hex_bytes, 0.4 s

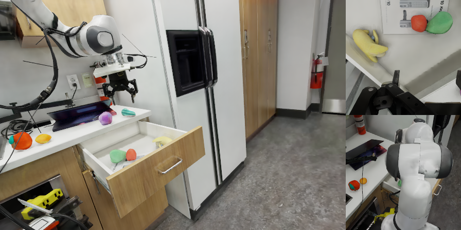R -246 141 755, -4 99 14, -100 -3 -7, 80. Camera 458, -5 29 96, 99 15 0

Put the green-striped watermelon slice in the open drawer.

31E8929C17967A647516D
